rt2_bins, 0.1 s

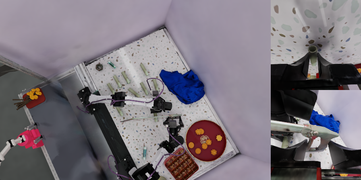R 460 -140 148, 59 78 -19, 79 -51 35, 71. L 380 -40 26, 1 1 -100, 91 -42 1, 25. Camera 219 -13 1434, 9 13 -99, 84 -54 0

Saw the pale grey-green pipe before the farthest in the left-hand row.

0 128 128 128 128 128 128 168 128 128 128 128 128 128 255
